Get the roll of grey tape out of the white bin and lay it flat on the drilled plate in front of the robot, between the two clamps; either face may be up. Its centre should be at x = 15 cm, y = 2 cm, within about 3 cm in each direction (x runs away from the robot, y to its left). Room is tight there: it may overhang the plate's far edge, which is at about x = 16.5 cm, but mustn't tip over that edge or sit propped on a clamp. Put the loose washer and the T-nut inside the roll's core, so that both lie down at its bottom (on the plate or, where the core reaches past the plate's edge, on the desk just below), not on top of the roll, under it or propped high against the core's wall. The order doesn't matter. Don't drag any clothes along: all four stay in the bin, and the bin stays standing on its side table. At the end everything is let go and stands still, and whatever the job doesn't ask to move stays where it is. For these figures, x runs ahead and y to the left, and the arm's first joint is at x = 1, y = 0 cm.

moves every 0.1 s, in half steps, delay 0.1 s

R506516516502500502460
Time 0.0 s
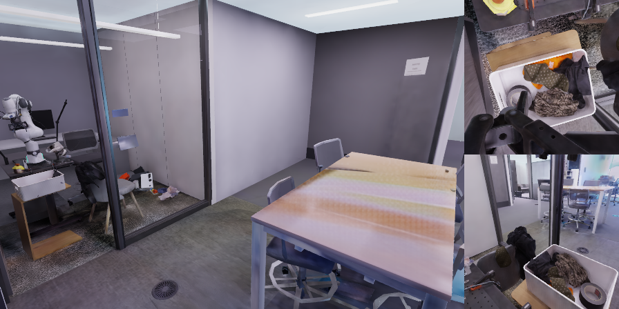C516 R000631885507598516579485559088e000568977

R511532532502500504460
R522566567506498508460
R533594595506500510460
R543614617506500510469
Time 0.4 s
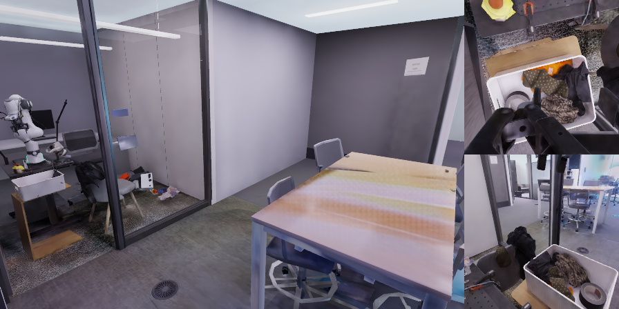C516 R000638891502598520579486560053e000568978

R544624629506500510480
R540626633506500508490
R538626631506502508500
R536624629506502508500
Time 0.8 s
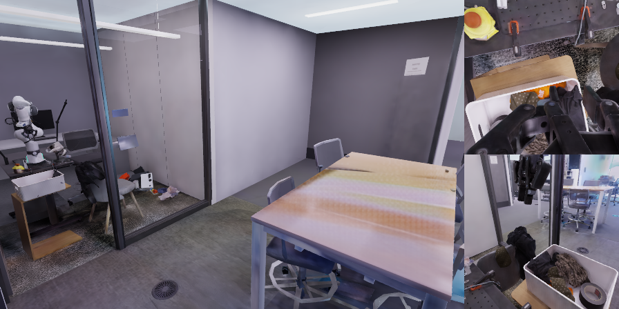C516 R000656909494597525578489562032e000569980

R536624629506502510500
R539624627506502510500
R539624625506502510500
R541626623508502512500
